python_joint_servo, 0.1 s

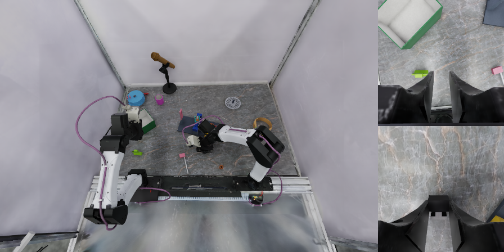R joints 46 98 55 -29 -23 -48, 193 -37 32, -10 47 -88, 99 15 -3, 30. L joints 0 46 58 -56 4 4, 216 294 236, 71 -7 -70, -10 -99 -1, 22. Camera -173 0 971, 50 5 -87, 1 -100 -5
right.servo_j([0.803, 1.713, 0.958, -0.509, -0.399, -0.844])
right.gripper.move(0.030)
left.servo_j([-0.002, 0.808, 1.013, -0.984, 0.062, 0.074])
left.gripper.move(0.022)

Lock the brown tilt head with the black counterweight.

right.servo_j([0.769, 1.726, 1.181, -0.660, -0.347, -0.736])
right.gripper.move(0.000)
